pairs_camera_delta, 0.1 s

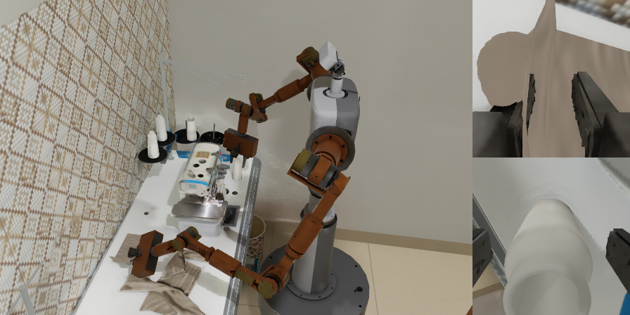R 7 25 2147, -12 84 52, -86 -35 37, 56. L -401 386 1725, -72 32 61, 13 -81 58, 18. Camera 1330, 0 -83 -56

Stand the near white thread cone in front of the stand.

R: rotation rx=+0.0 ry=-0.1 rz=+0.1 grip=+1 | L: position x=+0 y=+0 z=+0 rotation rx=-0.1 ry=-0.1 rz=+0.2 grip=+6
